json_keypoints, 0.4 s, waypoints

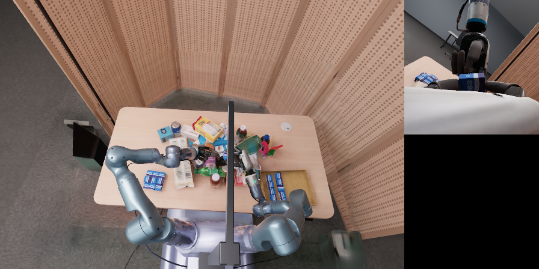R 388 -57 290, -3 100 9, 79 -4 61, 31, tips -26 95 111, -45 125 133, -46 75 91, -54 66 72, -70 68 55. L 392 -8 294, 4 -99 -11, 61 11 -78, 51, tips -3 88 124, 12 133 140, 18 75 88, 38 80 89, 57 85 83. Camera -96 35 1308, 51 3 -86, 7 -100 1
{"right": {"points": [391.5, -176.8, 279.3, 368.2, -56.4, 274.7, 408.7, -58.3, 306.2], "thumb": [-25.8, 94.7, 110.5], "index": [-45.2, 125.1, 133.0], "middle": [-45.8, 74.7, 91.0], "ring": [-54.3, 66.4, 71.5], "little": [-69.9, 67.6, 55.4]}, "left": {"points": [386.7, 111.4, 306.6, 413.4, -3.9, 265.7, 369.8, -11.7, 321.7], "thumb": [-3.4, 87.8, 124.5], "index": [11.7, 133.4, 140.3], "middle": [18.3, 75.4, 87.8], "ring": [37.8, 79.6, 88.8], "little": [56.5, 84.7, 83.3]}}

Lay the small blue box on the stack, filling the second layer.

{"right": {"points": [392.3, -159.2, 281.9, 376.8, -39.2, 284.7, 401.4, -40.5, 304.0], "thumb": [-25.9, 94.6, 110.6], "ring": [-54.3, 66.4, 71.4]}, "left": {"points": [386.6, 93.1, 305.4, 414.3, -22.0, 261.7, 366.3, -30.2, 322.8], "thumb": [-3.5, 88.4, 123.9], "index": [11.8, 132.6, 140.2]}}
